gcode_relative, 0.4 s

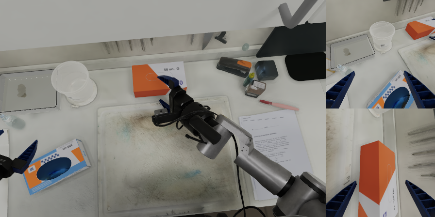R 511 -1 67, 74 52 -44, 51 0 86, 101. L 339 421 215, 74 -31 -59, -37 -93 1, 102. Camera 168 30 869, 32 -3 -95, -10 -99 0

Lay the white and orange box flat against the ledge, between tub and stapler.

T1 G91 G1 X17.4 Y0.3 Z5.0 A0.0 B0.0 C0.0 S102.2
